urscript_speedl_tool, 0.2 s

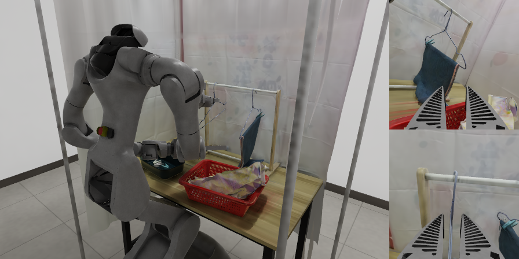R 114 372 1507, 51 20 84, 86 -7 -50, 38. L 122 523 1183, 93 13 34, 36 -37 -86, 48. Camera 734, 0 34 94, 100 0 0

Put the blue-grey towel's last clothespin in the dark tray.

speedl(in_tool([0.021, 0.024, -0.091, 0.00, 0.00, 0.00]), a=5) # right
rq_move(171) # right
speedl(in_tool([0.000, 0.000, 0.000, 0.00, 0.00, 0.00]), a=5) # left
rq_move(150) # left
